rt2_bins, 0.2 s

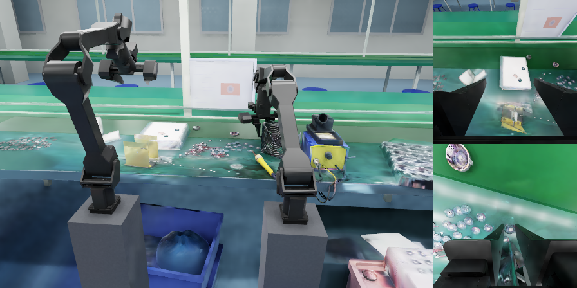R 491 -194 45, 7 2 -100, 25 -97 0, 17. L 352 261 273, 74 3 -67, 3 -100 -1, 86. Camera -655 -105 462, 92 8 -38, 8 -100 0

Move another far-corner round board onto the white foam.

0 131 137 128 127 125 131 218 128 128 128 128 128 128 0
